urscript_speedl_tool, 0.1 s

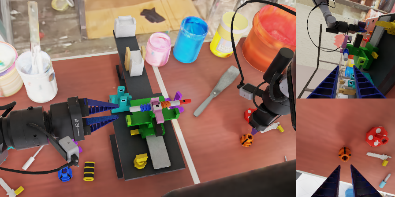R 446 776 412, 0 100 0, 78 0 62, 25. L 4 618 353, 97 1 24, 6 97 -25, 34. Camera 856, 11 83 54, 99 -14 0

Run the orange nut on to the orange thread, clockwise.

speedl(in_tool([-0.002, -0.009, 0.072, 0.00, 0.00, 0.00]), a=5) # right
rq_move(142) # right
speedl(in_tool([0.000, 0.000, 0.000, 0.00, 0.00, 0.00]), a=5) # left
rq_move(170) # left
